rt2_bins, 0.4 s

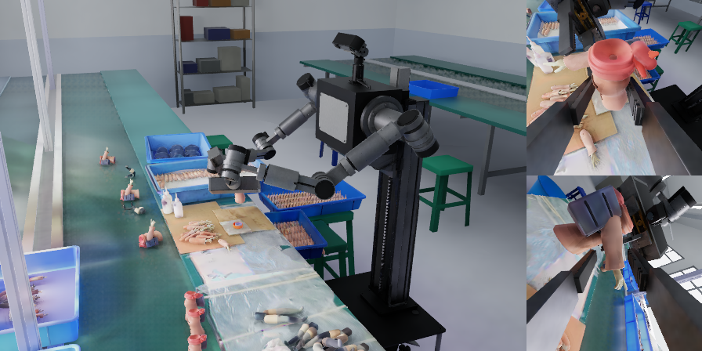R 476 -23 209, 11 99 -11, 44 5 90, 34. L 458 22 205, -32 -81 -49, -94 35 4, 32. Camera 943 1614 869, -32 -88 -34, -94 34 0

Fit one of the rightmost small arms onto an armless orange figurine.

0 127 121 128 128 127 128 160 128 128 128 128 128 128 255
